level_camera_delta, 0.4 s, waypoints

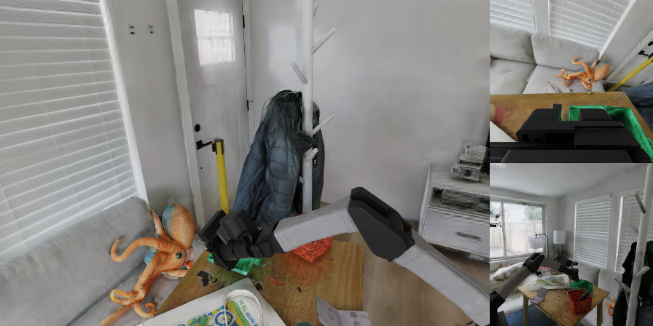R -114 584 692, -69 49 54, 50 -23 84, 5. Camera 623, -2 36 93, 100 6 0

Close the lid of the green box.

R494435493460497527495
